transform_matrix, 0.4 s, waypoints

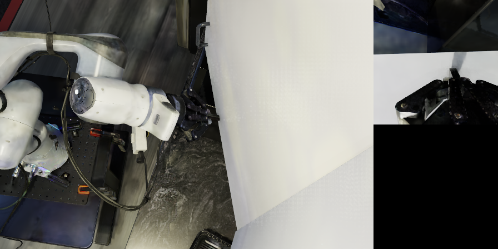R 541 29 505, 75 17 -64, -22 98 0, 0. Camera 519 -290 1517, -4 28 -96, 99 13 0
matrix: -0.628 -0.221 0.746 0.541 -0.141 0.975 0.169 0.029 -0.765 0.001 -0.644 0.505; gripper: 0.000

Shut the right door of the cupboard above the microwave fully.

matrix: -0.655 -0.081 0.752 0.623 -0.051 0.997 0.063 0.037 -0.754 0.002 -0.657 0.508
